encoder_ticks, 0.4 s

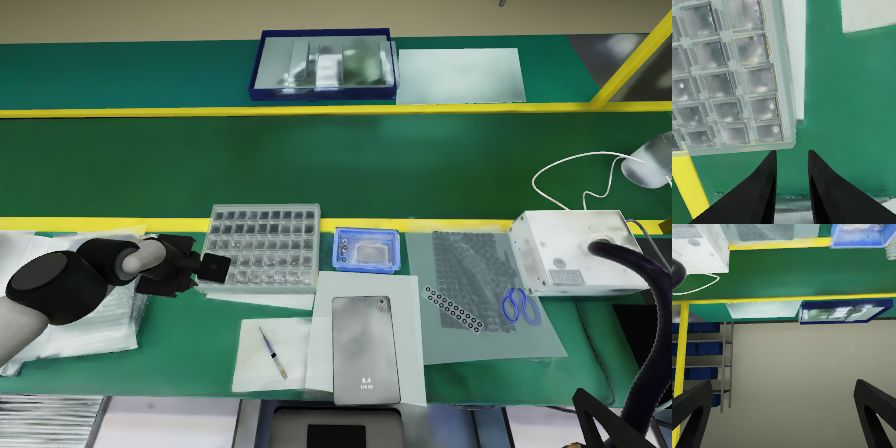R joints 52 71 127 -141 5 -67 -68, 279 -262 380, 79 -3 -61, 5 100 1, 89. L joints -48 63 -53 -105 -11 21 -70, 464 263 125, 4 -6 -100, -99 11 -5, 19. Camera 298 -26 652, 47 3 -88, 1 -100 -3
2638,2853,3491,439,2104,1290,1269,89,1503,2766,1447,852,1919,2290,1251,19

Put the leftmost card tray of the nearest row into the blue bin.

2638,2853,3491,439,2104,1290,1269,89,1518,2735,1496,930,1962,2270,1223,19
